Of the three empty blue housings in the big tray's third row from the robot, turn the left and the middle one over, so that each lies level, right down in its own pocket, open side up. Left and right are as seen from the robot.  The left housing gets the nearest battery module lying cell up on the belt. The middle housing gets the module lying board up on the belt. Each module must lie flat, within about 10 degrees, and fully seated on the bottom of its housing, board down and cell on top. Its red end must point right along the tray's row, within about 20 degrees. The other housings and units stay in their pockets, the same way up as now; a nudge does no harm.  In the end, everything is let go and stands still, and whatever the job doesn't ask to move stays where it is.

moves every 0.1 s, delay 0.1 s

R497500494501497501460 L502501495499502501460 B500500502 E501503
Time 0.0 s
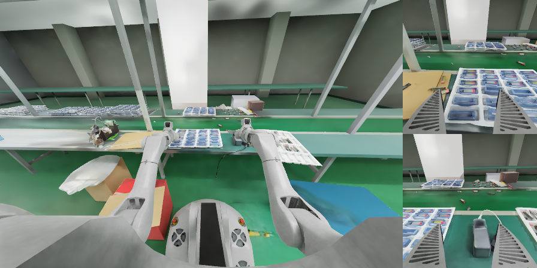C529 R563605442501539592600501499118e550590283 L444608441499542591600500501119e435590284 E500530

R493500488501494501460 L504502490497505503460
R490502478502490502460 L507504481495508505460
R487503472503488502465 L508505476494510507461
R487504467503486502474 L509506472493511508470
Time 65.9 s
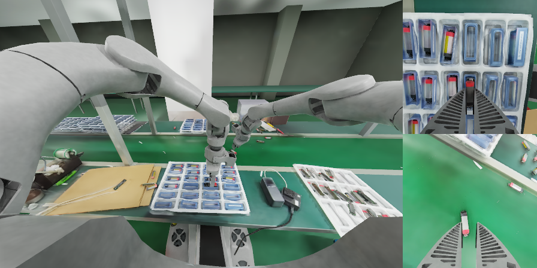C531 R564638427500588548589478539030e595530317 L511637346495600500497499400015e465493320 E500530

hold
hold
hold
hold
hold
hold
hold
hold
L500499501
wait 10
R498502500500499499500 L500500501500500501507
R496504499500498499500
R494508500499496500500
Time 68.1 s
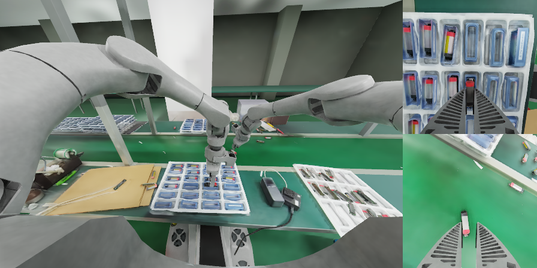C531 R564638427501588548589478540030e594530318 L512637346495600499498499400015e466493320 E500530

R493512500499495500500 L499501499
R496513503 L499501499500500500514
R497514505
R499512505 L500500499500500500496
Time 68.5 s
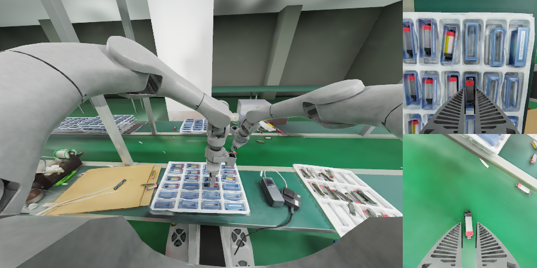C531 R562643427499588547587478544030e592533318 L511637346494600500497499400023e466493319 E500530

R499510504 L500500499500500500489
R500507503 L500492500500500500504
R500505502 L500484499500500500509
R500502501 L494473500
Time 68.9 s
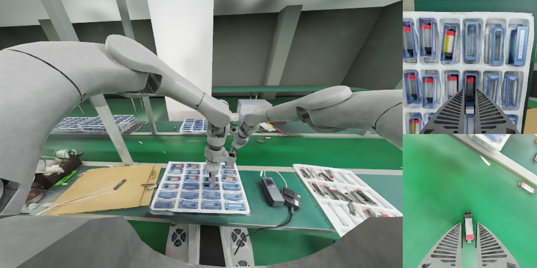C531 R562646429499588547587478544030e590536319 L511636346494600500497500400021e465491319 E500530

L488468499
R499500500500500500469 L477475501
R499500500500500500469 L469485502
R500500500500500500487 L468490504
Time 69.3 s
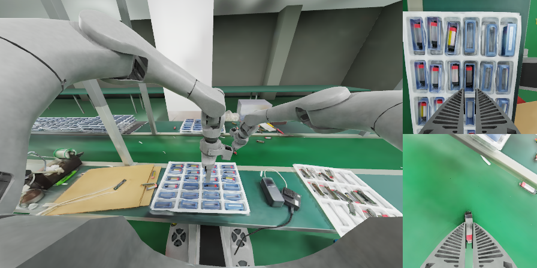C531 R562647429499588547587478544013e589536319 L504626346494600499497499400023e459484317 E500530

R500499501500500500488 L469492503
R500499501500500500488 L467493503
L469493502
L469493502
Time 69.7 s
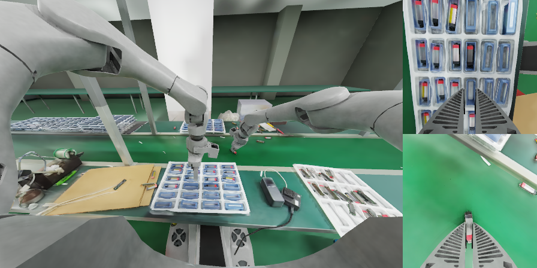C531 R562647429498588547587478544012e589536319 L489624347493600499497499400023e447480315 E500530

L467494502
L469494502
R500494499 L470493502
R500488499 L469493502e468497489
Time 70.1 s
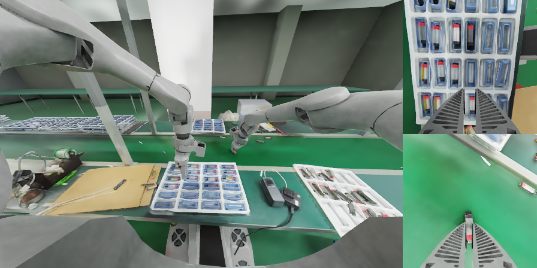C531 R562647429498588547587478544012e589536319 L475623348493600499497499400023e436477312 E500530

R501483500 L471493503e468499489
R499476501 L468495501
R498469500 L467494501
R497467500 L471493502
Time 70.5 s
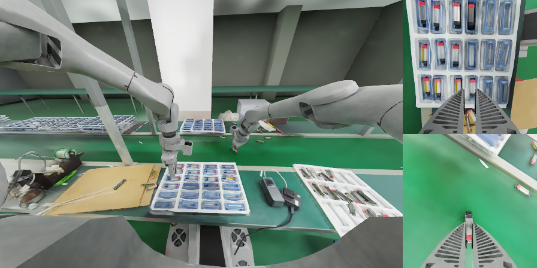C531 R563641428499588547586477545012e591532319 L461621349493600499497499400023e425476308 E500530

R488470491500496501490e514485495 L477493503
R479474483500493501490e518486493 L480494502
R481478478500492501490 L481495502
R479484477500491501490 L487496502
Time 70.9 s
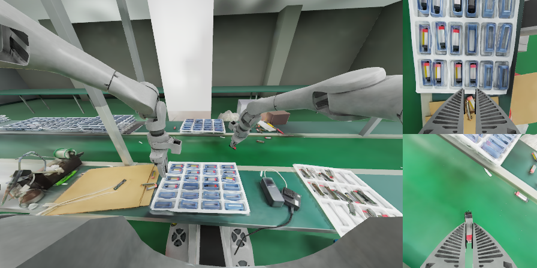C531 R557631423495588546583478551012e596526317 L450620349493600499498499400023e418475304 E500530

R476489477500491500490 L492496502
R475494475499491500490 L493497501e490502495
R484495484499494500490 L496498500e492503496
R485496483500494500490
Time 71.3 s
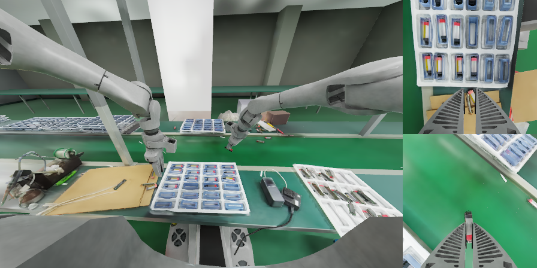C531 R547628414489589544577479561012e601522315 L445619350494600500498499400023e415474301 E500530

R480496477500491500490
R474495474499490501490
R482494485500494501490e505501497
R482495485500494501490e505503497
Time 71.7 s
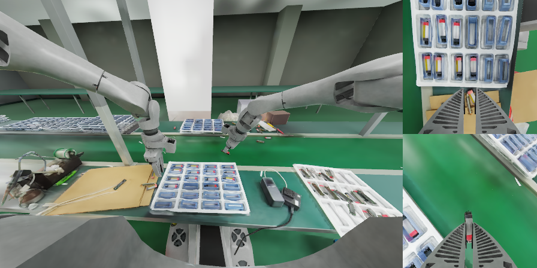C531 R539627405484589542570480569012e603520313 L445619350494600500498499400023e414475301 E500530

R479500476499492501490
R475499471499490501490
R482497482499493501490
R482495484500493500490
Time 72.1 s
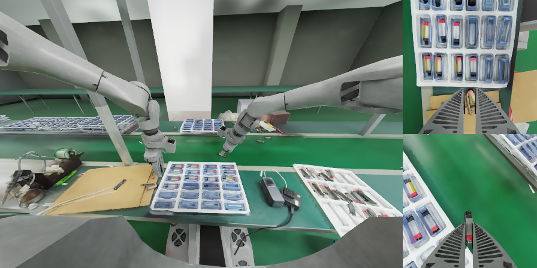C531 R531627396479590539562482577012e604521312 L445619350494600500497499400023e414475301 E500530

R477495480500492500490
R473496474499490501490
R483496484500493500490
R482496483500493500490
